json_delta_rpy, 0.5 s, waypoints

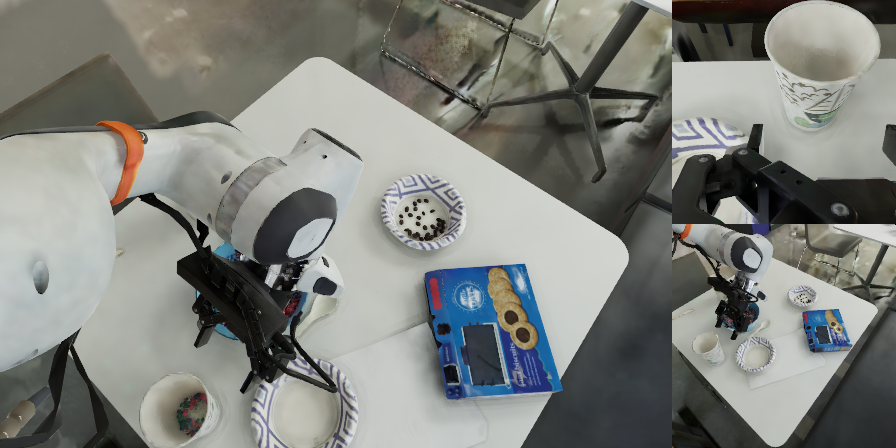R 451 -18 91, -75 -3 -66, 0 100 -5, 89. Camera 481 -197 702, 35 30 -89, 65 -76 0

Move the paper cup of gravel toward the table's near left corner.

{"arm": {"position": {"x": -57.1, "y": 1.3, "z": -38.3}, "rotation": {"roll": 2.6, "pitch": 1.5, "yaw": 0.1}}}
